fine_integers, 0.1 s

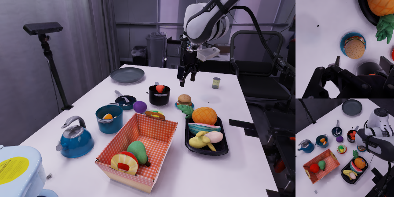R 553 -284 134, 0 1 -100, 46 89 0, 88. Camera 505 507 494, 26 -83 -50, -95 -30 -1
55310,-28412,13433,-7346,-30489,-94,8820

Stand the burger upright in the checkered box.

55721,-28572,8454,-7352,-30518,-36,8790
